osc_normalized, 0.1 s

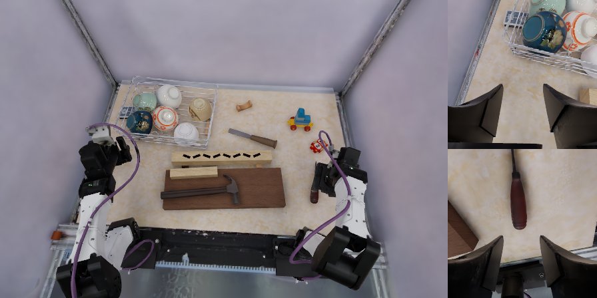R 203 -386 97, 29 -10 -95, -25 -97 2, 55. L 298 383 177, 89 18 -43, 21 -98 3, 61. Camera -98 -30 987, 46 2 -89, 5 -100 0

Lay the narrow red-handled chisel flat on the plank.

[0.000, 0.000, 0.000, 0.003, 0.003, -0.001, -0.24, 0.000, 0.000, 0.000, 0.000, 0.000, 0.000, -0.40]
